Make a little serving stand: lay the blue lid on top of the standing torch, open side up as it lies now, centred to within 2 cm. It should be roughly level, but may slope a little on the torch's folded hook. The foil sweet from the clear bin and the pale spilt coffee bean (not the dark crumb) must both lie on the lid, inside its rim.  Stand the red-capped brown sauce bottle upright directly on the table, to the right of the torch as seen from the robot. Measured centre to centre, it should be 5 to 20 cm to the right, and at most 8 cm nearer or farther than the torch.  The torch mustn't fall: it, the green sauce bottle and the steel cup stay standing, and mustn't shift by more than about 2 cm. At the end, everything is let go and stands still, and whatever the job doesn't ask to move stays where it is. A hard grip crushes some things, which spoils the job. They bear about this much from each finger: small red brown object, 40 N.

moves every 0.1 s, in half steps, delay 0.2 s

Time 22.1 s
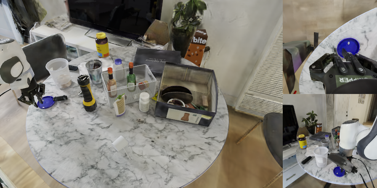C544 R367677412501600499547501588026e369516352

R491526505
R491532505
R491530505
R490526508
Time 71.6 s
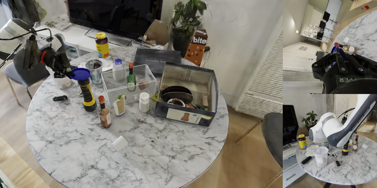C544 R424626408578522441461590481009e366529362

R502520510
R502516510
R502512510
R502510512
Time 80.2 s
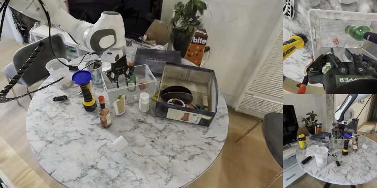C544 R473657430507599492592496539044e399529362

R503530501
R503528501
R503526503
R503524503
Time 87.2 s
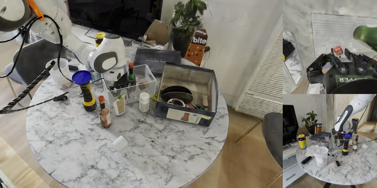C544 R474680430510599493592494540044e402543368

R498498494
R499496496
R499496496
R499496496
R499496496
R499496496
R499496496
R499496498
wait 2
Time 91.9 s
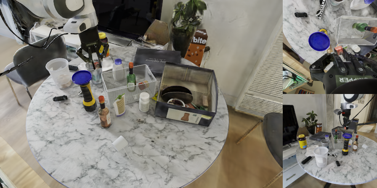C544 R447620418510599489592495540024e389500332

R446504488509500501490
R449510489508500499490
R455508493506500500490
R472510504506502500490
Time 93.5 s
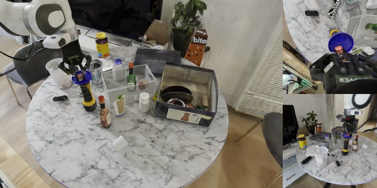C544 R431630410511599490591495541024e388497325

R511498528504504500490
R511498528504504500490
R512498526
R510498522
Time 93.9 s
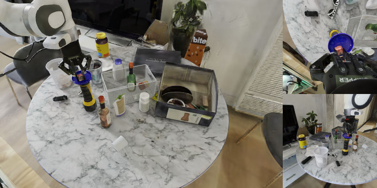C544 R431630410510599491591494540024e388497326

R508498516
R505498509
hold
hold
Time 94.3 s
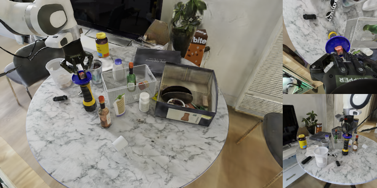C544 R433630413511599492592493538024e387498328

R499498496
R499498496
R499498496
R498498494
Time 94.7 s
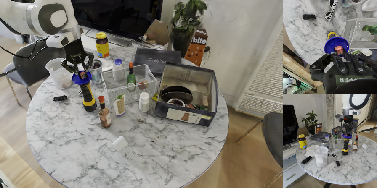C544 R433630414511599492592493539024e387498328

R497498497
R497498497
R497498497
R497498497
R497498497
R497498497
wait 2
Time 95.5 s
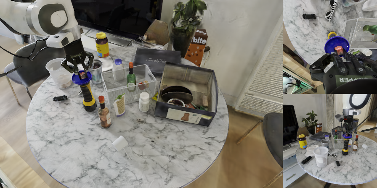C544 R433630413511599491592494539024e387498328

hold
R497498499503500501514
R497498499503500501514
R499498498501500502514
R499500498500500500508
hold
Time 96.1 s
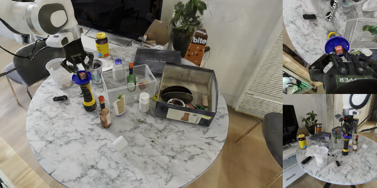C544 R433630413510599492592494539034e387498328

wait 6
R500480500
R500458500
R502424499
R503396501
R506414504
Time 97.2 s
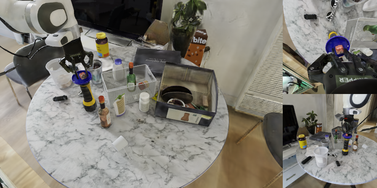C544 R432628413509599491592495540038e388498326

R506442504
R505472502
R507492502498502494500
R508500504498502494500
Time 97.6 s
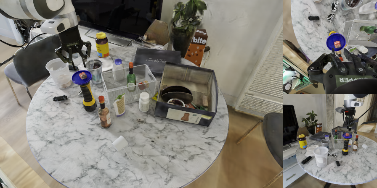C544 R432617413508599493591496540038e390495319

R506500504
R504500505
R504500505
R504500505
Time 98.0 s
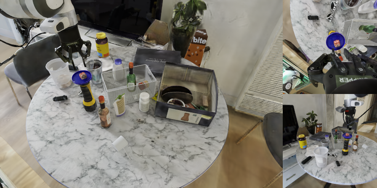C544 R432616413509599492592495540038e390495318

R504500505
R503500503
hold
hold
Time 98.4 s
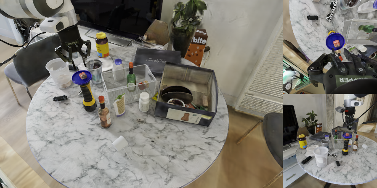C544 R432616413510599492592494540038e390495318

hold
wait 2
R527504509498498501495
R555506520496496501495
R578510531496494501487
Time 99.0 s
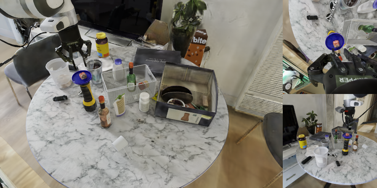C544 R433616413510599492592494540038e390495319

R591516538495492504492
R595518542493492505492
R573518535495492504500
R572518537495492504492
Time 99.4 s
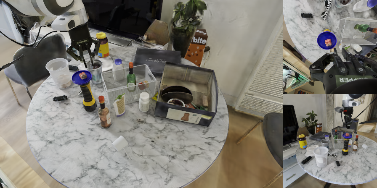C544 R443616416511599490591494542025e389498326

R574518538493492505492
R584518541494490507494
R569518536496492506500
R569530536496492506493
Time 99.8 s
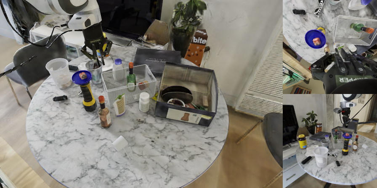C544 R454618420511599487589495544017e390502335

R566542539496492506493
R574550543496492508494
R558544536496494508500
R545562530498494507500
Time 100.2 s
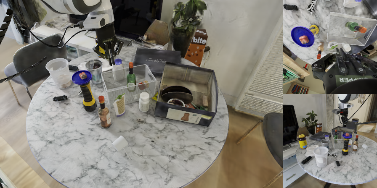C544 R465620424512598485588497547010e392509344

R531578527500494506500
R525594522500494506500
R520580520502496506500
R518586519504496505500
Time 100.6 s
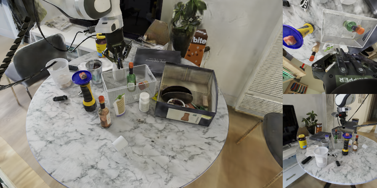C544 R472628427511598482587499549010e395516352

R513590519506498504500
R508600516508498505500
R507582514508498505500
R509586512508498505500
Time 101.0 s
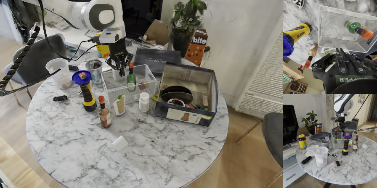C544 R474639428511597480587500549010e397522358

R511590511508498505500
R511580511508498505500
R512588510508498504500
R514590510508498504500
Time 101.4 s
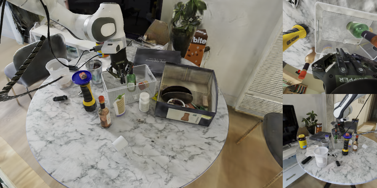C544 R474651428511597480587500549010e398528361

R512572510508498504500
R512570510508498505500
R512562510508498505500
R510558509508498505500
